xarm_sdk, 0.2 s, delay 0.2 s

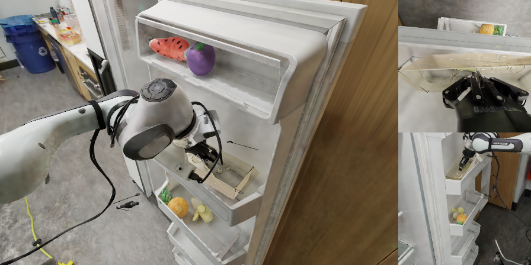R 755 -43 375, 39 6 -92, -16 99 -1, 10. Camera 438 -421 915, 47 60 -65, 77 -64 -3
arm.set_servo_cartesian([755.0, -42.9, 375.2, -179.6, 22.9, -170.8])
arm.set_gripper_position(97)

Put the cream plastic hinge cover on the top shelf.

arm.set_servo_cartesian([748.5, -36.7, 413.9, -179.4, 27.7, -170.2])
arm.set_gripper_position(1)
